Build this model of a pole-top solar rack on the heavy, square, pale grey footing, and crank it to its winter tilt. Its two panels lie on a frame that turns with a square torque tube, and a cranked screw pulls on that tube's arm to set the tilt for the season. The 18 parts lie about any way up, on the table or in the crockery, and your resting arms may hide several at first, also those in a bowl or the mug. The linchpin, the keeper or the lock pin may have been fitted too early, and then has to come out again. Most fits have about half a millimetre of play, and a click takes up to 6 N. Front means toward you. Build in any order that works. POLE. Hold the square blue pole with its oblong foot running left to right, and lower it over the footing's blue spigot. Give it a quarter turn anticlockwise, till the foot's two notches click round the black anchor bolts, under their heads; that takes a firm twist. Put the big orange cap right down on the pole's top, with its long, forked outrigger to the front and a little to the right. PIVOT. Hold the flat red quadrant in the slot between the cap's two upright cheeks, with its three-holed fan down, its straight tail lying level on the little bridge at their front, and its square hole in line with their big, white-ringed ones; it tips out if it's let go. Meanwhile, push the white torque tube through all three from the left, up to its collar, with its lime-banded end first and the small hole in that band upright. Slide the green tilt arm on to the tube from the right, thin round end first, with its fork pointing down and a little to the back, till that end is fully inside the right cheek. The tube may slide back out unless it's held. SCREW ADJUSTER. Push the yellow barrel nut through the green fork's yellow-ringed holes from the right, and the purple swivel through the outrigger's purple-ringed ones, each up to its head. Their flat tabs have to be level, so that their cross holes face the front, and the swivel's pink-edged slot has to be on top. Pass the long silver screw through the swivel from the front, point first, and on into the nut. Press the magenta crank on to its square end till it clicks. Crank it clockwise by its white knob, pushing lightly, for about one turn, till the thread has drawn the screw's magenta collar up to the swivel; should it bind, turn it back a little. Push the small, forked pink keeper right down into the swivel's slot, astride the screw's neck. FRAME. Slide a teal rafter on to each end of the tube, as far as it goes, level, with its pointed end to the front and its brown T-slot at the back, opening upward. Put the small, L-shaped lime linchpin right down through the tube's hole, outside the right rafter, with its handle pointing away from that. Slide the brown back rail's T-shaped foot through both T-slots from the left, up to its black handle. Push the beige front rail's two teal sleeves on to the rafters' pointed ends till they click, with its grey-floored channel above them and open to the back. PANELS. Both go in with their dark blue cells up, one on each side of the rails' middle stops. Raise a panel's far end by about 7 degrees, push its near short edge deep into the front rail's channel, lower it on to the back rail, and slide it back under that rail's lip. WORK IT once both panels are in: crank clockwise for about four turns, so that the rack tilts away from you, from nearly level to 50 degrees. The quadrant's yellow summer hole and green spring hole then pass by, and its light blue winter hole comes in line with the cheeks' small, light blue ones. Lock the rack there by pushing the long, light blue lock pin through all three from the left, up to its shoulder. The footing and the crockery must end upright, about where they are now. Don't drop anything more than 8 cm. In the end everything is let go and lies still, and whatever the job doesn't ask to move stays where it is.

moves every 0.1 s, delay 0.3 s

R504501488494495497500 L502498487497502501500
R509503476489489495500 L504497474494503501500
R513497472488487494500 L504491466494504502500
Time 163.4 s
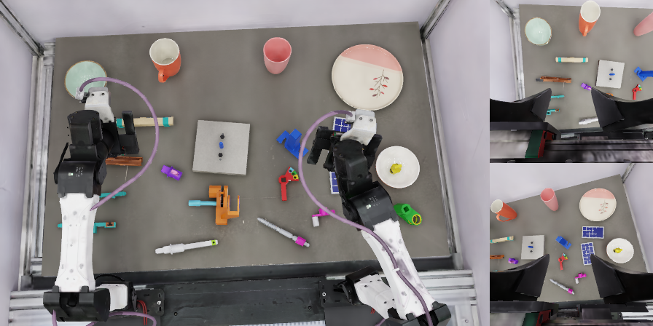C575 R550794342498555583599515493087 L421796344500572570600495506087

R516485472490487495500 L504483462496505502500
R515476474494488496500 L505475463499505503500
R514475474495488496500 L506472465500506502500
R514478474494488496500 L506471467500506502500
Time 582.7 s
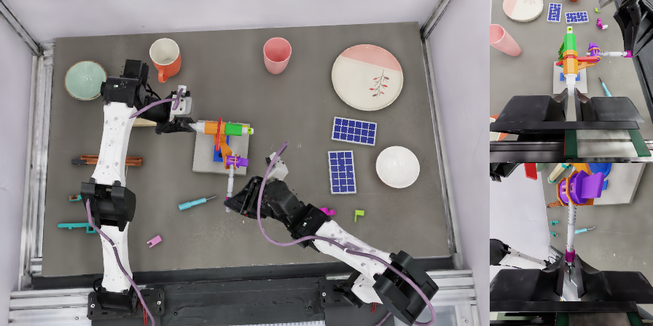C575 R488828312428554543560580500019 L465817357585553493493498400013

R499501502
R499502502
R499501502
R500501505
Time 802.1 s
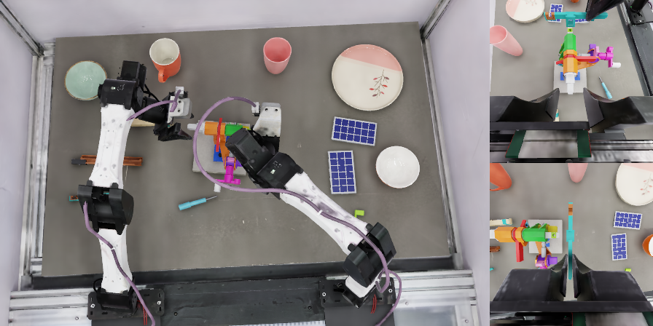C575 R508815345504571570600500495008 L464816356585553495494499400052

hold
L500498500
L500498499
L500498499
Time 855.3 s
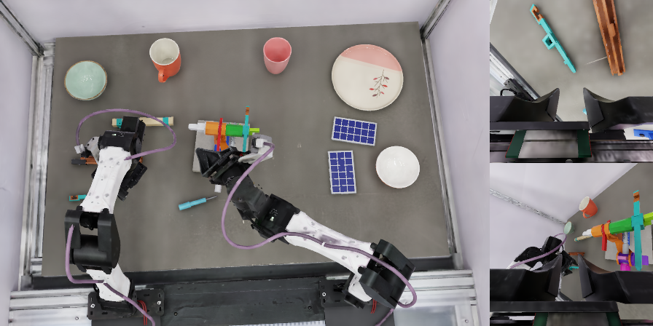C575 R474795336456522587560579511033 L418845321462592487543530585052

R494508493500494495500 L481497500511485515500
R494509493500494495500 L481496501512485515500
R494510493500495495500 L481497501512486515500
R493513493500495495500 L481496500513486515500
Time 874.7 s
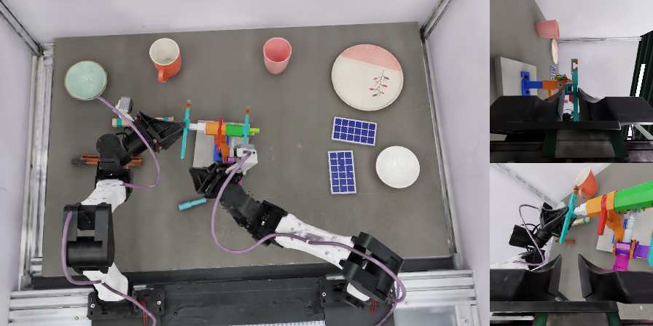C575 R468813330446530579569570520033 L459815358576504565505400500027

L500503499
L500503498
L500503499
L500503499
L500503499
L500503499
L504502498500501500490
L508502497
L511501497
L512501498
L510500499
L508500499500501500490
L509499498
L510499497
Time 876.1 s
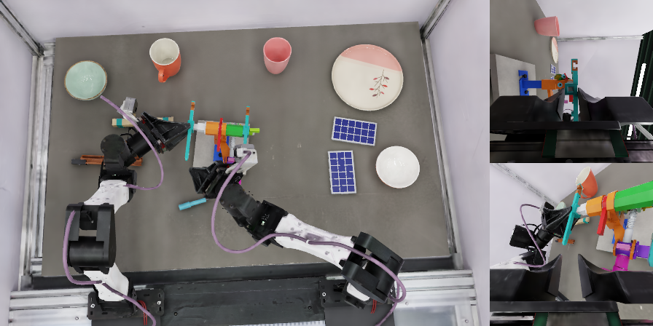C575 R468813330446530579569570520033 L462815357576504565505400500027

L508499498
L505499498
L505499497
L505499497
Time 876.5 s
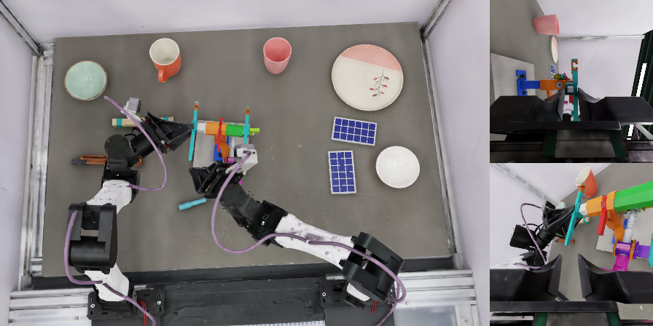C575 R468813330446530579569570520033 L464815357576504565505400500027

L504499497
L505499497
L504499497
L504499497
L504499497
L504499497
L504500497
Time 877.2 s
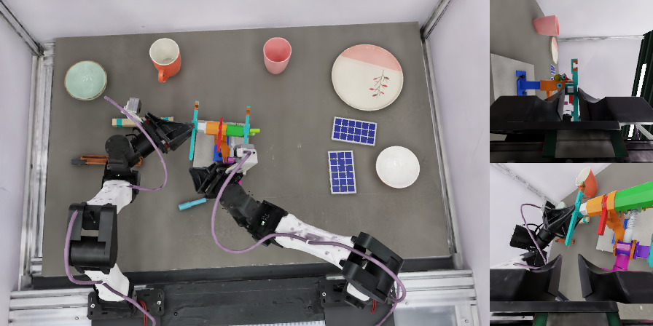C575 R468813330446530579569570520033 L464815358576504565505400500027

L503500498
L503500498
L503500498
L503500498
L503499498
L503500498
L503500498
L503499498
L503499498
L503500498
L503500498
L501500499
L500500500500500500490
L500500500500500500514
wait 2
L495501503500498500490
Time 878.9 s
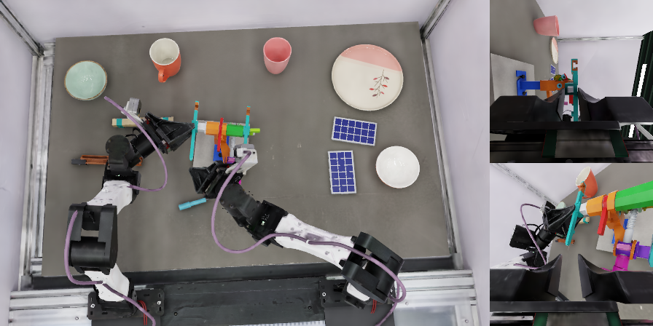C575 R468813330446530579569570520033 L464815358575504566505400500027

L485501509500495500488
L482501511500493500491
L485500510500494500500
L490500508500495500500
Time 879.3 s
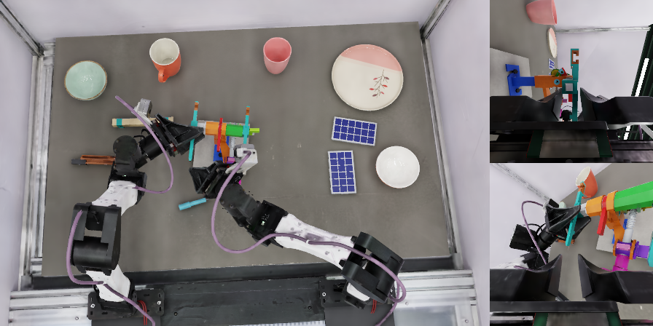C575 R468813330446530579569570520033 L470815354580504560505400500034

L496500504
L500500502500499500518
L500500501500500500518
L501500500500500500514
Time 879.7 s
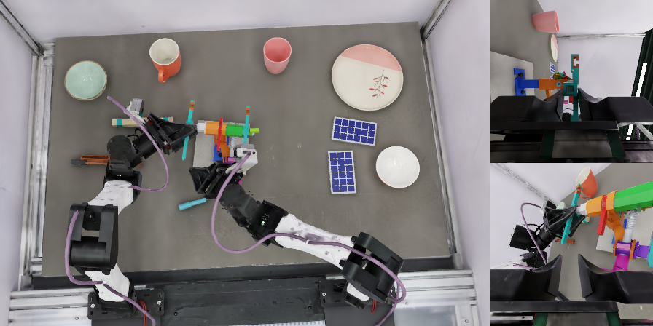C575 R468813330446530579569570520033 L466815357577504564505400500029

hold
hold
hold
hold
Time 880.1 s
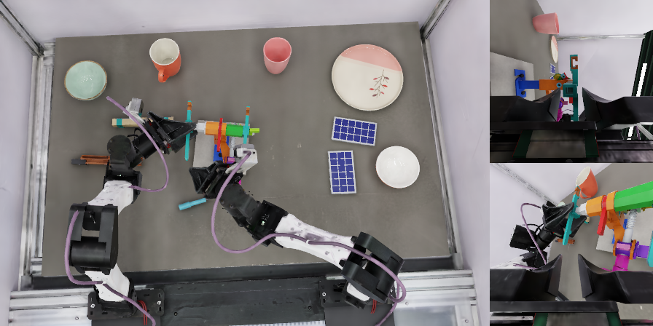C575 R468813330446530579568570520033 L465815357576504565505400500047

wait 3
L498500500
L495500501
L493500501501500500500
L491500502
L490500503501499500500
L493501501
L495501500
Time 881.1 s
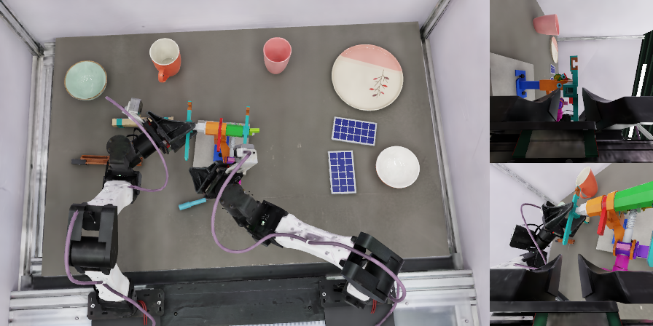C575 R468813330446530579568570520033 L464815358575504566505400500047

L497502500
L498502499
L498502500
L498502499
